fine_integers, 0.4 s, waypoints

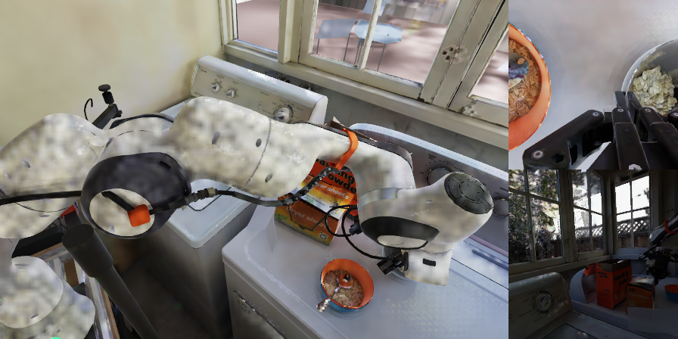R 708 -353 60, 18 14 -97, 98 -11 17, 3. Camera 235 -459 685, 41 62 -67, 83 -56 0
70839,-35337,5980,22993,20815,3646,338

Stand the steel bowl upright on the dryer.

70698,-35176,5449,23027,20902,3759,3197
